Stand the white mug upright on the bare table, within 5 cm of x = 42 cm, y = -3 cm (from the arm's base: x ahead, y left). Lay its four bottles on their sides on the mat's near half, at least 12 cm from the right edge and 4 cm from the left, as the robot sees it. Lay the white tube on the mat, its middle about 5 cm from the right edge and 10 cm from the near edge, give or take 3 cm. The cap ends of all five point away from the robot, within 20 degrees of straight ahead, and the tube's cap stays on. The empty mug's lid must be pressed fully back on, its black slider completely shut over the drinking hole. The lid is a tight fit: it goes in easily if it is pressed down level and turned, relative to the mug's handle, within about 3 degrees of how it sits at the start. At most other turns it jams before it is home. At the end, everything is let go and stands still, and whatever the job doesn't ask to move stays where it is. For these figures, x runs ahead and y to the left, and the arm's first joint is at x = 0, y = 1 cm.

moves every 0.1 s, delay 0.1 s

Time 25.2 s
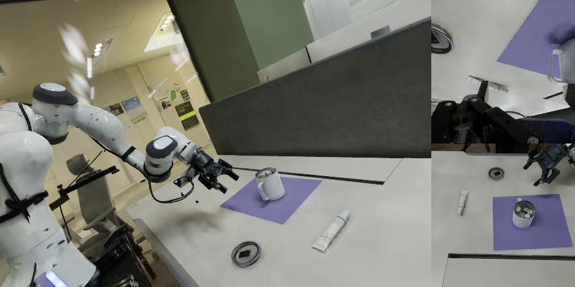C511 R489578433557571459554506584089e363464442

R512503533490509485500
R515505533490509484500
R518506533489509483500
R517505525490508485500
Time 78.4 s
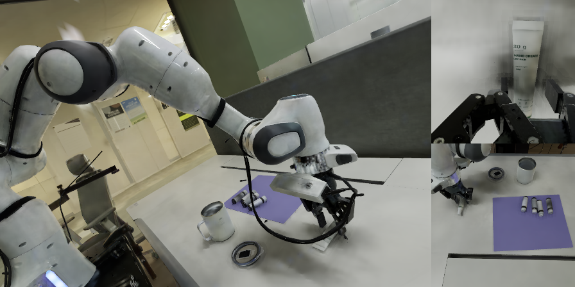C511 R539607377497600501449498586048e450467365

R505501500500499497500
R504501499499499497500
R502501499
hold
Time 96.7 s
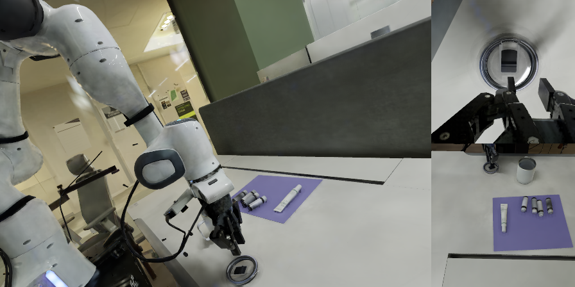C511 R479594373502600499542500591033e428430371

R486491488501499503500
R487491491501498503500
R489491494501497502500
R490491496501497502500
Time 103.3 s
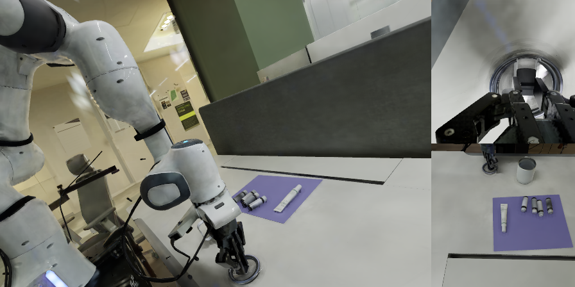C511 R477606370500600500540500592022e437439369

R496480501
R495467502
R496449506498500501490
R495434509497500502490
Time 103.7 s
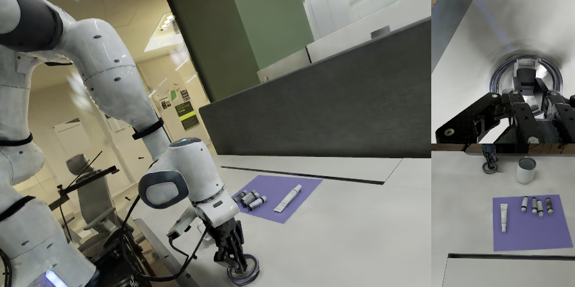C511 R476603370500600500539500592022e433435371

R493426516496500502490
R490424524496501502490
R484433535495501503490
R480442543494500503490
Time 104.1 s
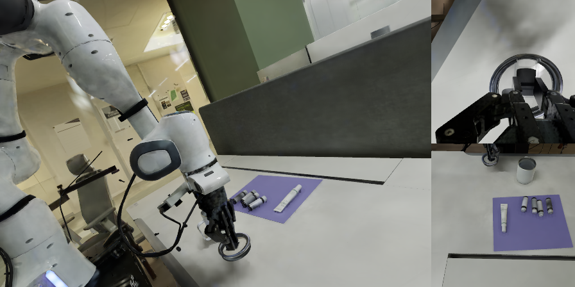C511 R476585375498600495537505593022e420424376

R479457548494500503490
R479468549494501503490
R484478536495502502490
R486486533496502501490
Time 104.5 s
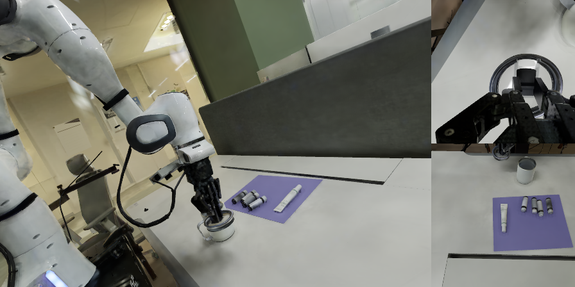C511 R471576389495599489534512593022e409417381

R487491533496502501490
R487494535495501502490
R489495536495501502490
R493495533496501501490
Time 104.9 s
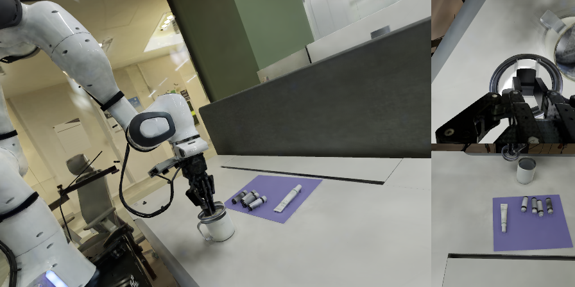C511 R466576398494599485533516593022e407417384

R496496529497502501490
R498497524497502501490
R499498520497502501490
R500498518497502501490
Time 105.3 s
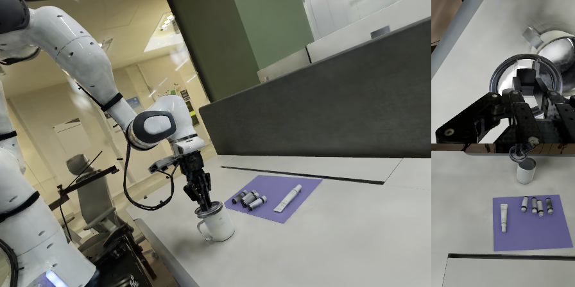C511 R464575405494598483532518593022e406417387

R500499517497502501490
R500498514498502500490
R500498514
R500498514498502500490
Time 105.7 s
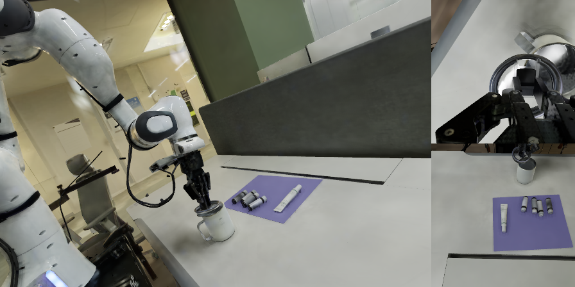C511 R463576408493598482532519593022e406418389

R500498515498502501490
R501497514
R501497511
R502497509
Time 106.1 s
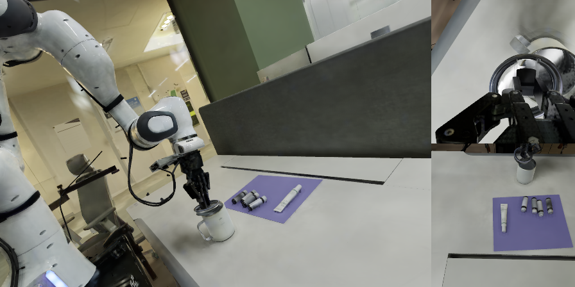C511 R462576410493598482532520593022e406418389

R502497507
R501497507
R501497507
R501497507
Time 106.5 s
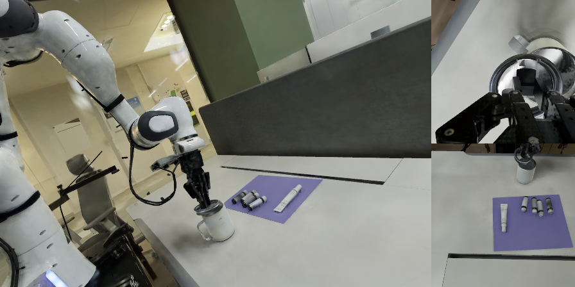C511 R463576410493598481533520592022e406418390

R501498505
R500499503
hold
hold
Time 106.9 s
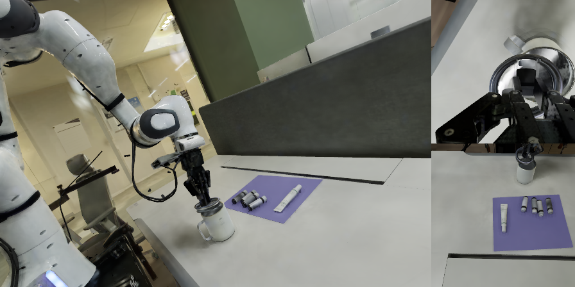C511 R463575412492598481534521592022e406418390

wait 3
R500501500
R499501500
R499503501
R498504502
R498506504
R499506506500501499490
R501507508
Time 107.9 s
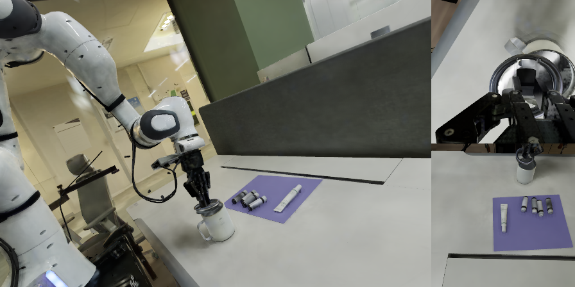C511 R462576412491598480534522592022e406419391

R503507509
R505507510
R506507509
R506508510
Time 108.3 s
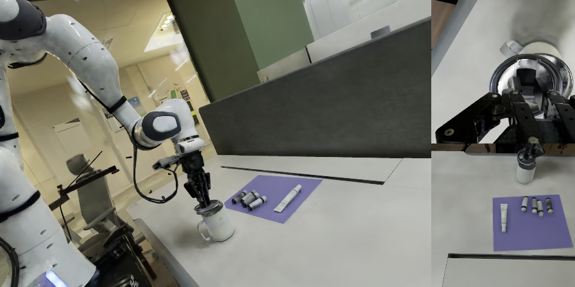C511 R462578414492597479534522591022e407420392

R506508510
R505508510
R505507509
R505506508
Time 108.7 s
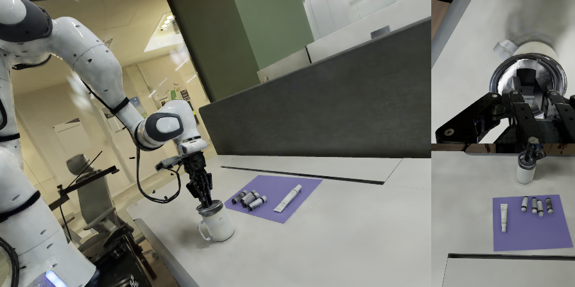C511 R463579416492597479534523591022e409421394

R504505507
R504504506
R503503505
R502502504
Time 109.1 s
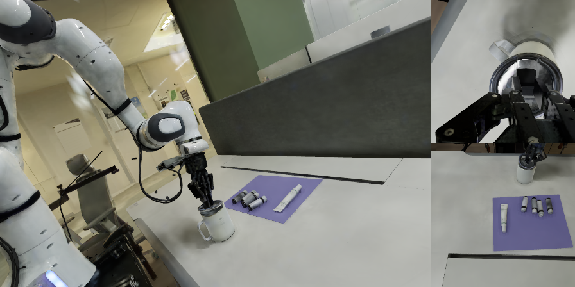C511 R463580416492597479534523591022e409422395

R502502504
R502502504
R502502504
R501502503
R501502502
hold
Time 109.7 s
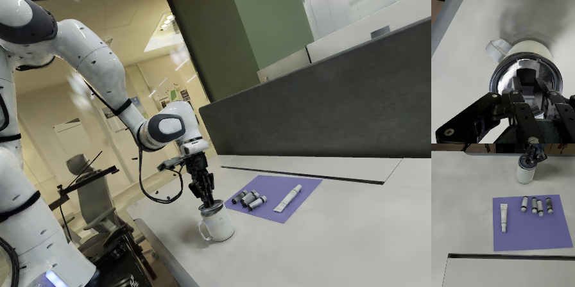C511 R464580417492598480534521591022e410422395

hold
hold
R500499500501500500490
R499500500502500500490
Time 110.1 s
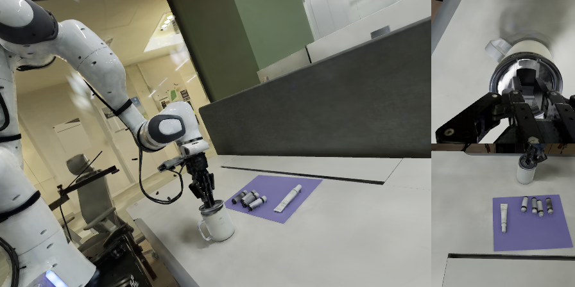C511 R464581418492598480535521591022e410422395

R499500499504499499490
R499501498506499498490
R498501496507498498490
R497501494508498498490
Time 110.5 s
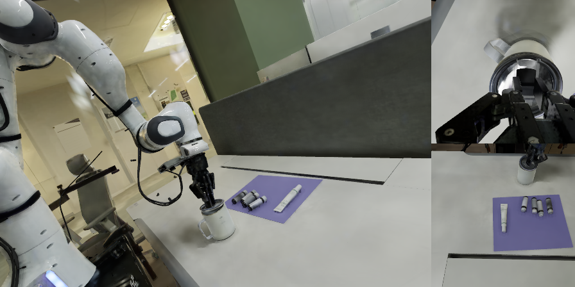C511 R464582419495599485536516592022e410422394

R497500494509498498490
R497499494509498497490
R496499494508498497490
R495501493507498498490
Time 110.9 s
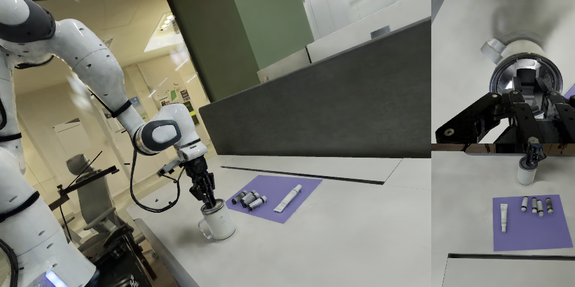C511 R465582419498600493537507593022e411422392

R495501493506498499490
R495501493504498499490
R495502493503498500490
R495502493502498500490
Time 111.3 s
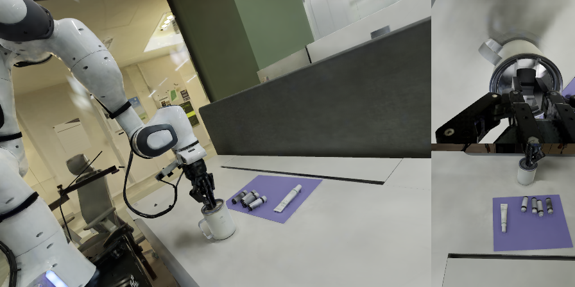C511 R465583419500600498537501593022e412422390

R495504493
R495505493
R496505495
R497506495
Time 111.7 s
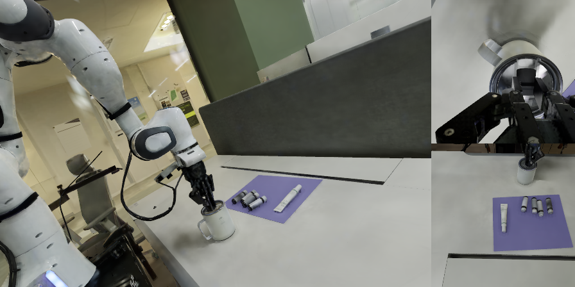C511 R464583418500600499537501593022e413422390

R497506495
R497507495
R497507495
R497507495
R497507495
R497507495
R497507495
R497507495
R497507495
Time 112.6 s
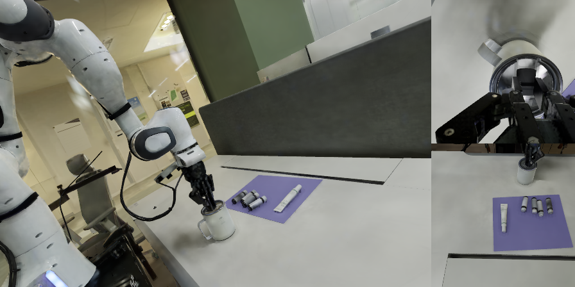C511 R464583418501600500537500593022e413422390

R497507495
R497507495
R497507495
R497507495
R497507495
R497507495
R497506496
R496506497
R496505498
R495504500
R493504501
R492503502
R489503503
R487503504
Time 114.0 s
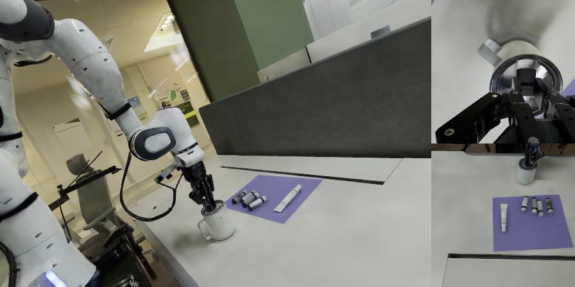C511 R464583418500600500536500593022e413422390

R486503504
R485503504
R485502504
R484502504
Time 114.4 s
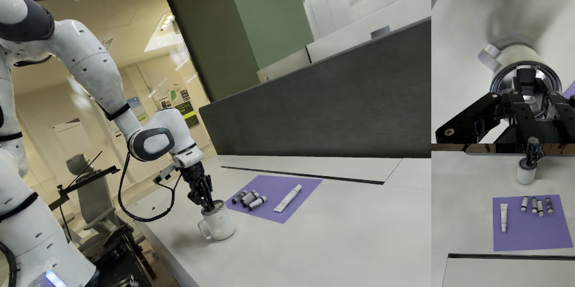C511 R462584419500600500535500594022e412422390

R486502503
R487502503
R487502502
R488502501
